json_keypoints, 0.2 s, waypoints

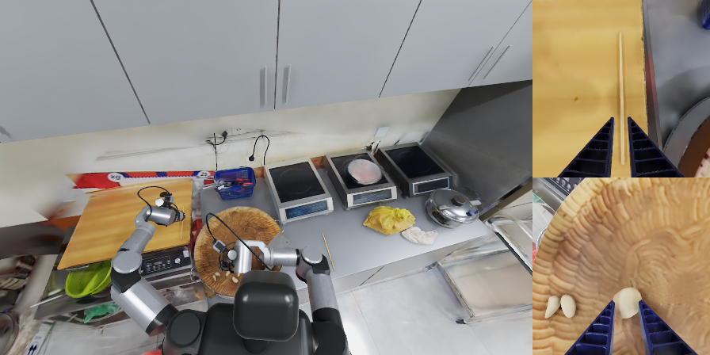R 342 183 161, 28 45 -85, 85 -53 0, 28. L 539 489 191, 49 12 -87, 24 -97 0, 18. Camera -41 -24 1239, 66 3 -75, 5 -100 1
{"right": {"points": [308.7, 129.6, 263.1, 321.6, 196.0, 161.0, 362.5, 170.7, 161.1]}, "left": {"points": [480.5, 474.7, 294.5, 543.4, 470.6, 190.7, 534.3, 507.3, 190.6]}}

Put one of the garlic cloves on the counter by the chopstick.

{"right": {"points": [309.3, 130.6, 285.6, 334.3, 190.1, 183.9, 351.6, 179.5, 184.0]}, "left": {"points": [480.6, 474.6, 294.5, 543.4, 470.4, 190.6, 534.3, 507.2, 190.5]}}
